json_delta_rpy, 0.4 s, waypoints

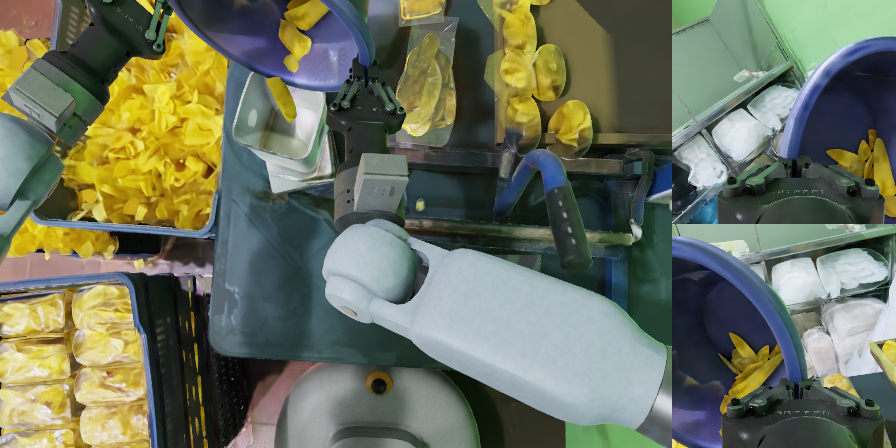R 726 15 280, 94 5 -34, -2 -98 -19, 6. L 799 213 373, 83 -52 -19, -54 -66 -52, 6. Camera 463 -7 847, 7 9 -99, 1 -100 -9

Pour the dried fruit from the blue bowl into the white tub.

{"right": {"position": {"x": -13.3, "y": 3.2, "z": -0.3}, "rotation": {"roll": -2.4, "pitch": -6.0, "yaw": 0.3}, "grip": 0.00}, "left": {"position": {"x": -23.1, "y": 6.9, "z": -0.7}, "rotation": {"roll": -2.0, "pitch": -5.9, "yaw": 0.1}, "grip": 0.00}}
